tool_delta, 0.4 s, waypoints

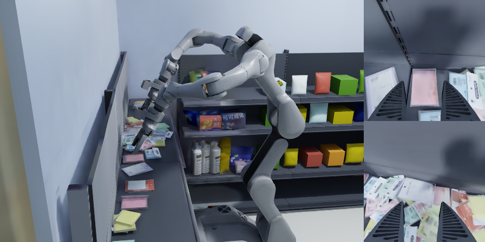R -239 697 2014, -50 85 -16, -30 0 95, 86. L -245 761 1679, -52 85 -9, -17 0 99, 92. Camera 827, 0 34 94, 100 0 0

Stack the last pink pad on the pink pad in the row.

R502499499500500500502 L473502540500500500499
